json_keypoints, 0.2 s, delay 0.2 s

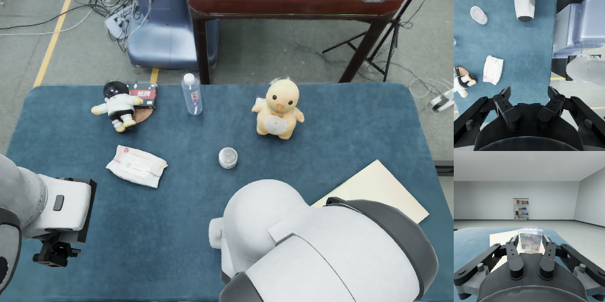R 332 -324 82, 0 -100 -1, -100 0 0, 55. L 326 249 303, -3 2 -100, -100 2 3, 85. Camera 245 -33 851, 39 -1 -92, -2 -100 0
{"right": {"points": [332.3, -203.6, 83.3, 369.5, -323.7, 82.3, 294.5, -323.5, 82.1]}, "left": {"points": [329.7, 247.2, 423.0, 274.0, 250.5, 304.5, 378.8, 248.4, 301.6]}}

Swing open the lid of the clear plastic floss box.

{"right": {"points": [331.2, -207.2, 83.0, 348.2, -327.2, 85.3, 313.6, -327.1, 85.3]}}
